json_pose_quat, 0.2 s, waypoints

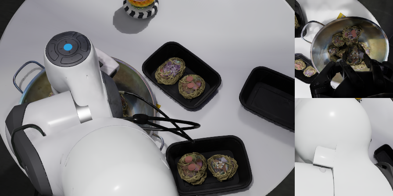R 577 -126 179, 10 -2 -99, 42 91 3, 52. Camera 141 -13 1105, 40 -25 -88, -53 -85 0
{"arm": {"position": [0.577, -0.126, 0.179], "rotation": [0.051, 0.216, 0.975, 0.003], "gripper": 0.052}}

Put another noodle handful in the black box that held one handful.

{"arm": {"position": [0.570, -0.135, 0.178], "rotation": [0.051, 0.215, 0.975, 0.003], "gripper": 0.013}}
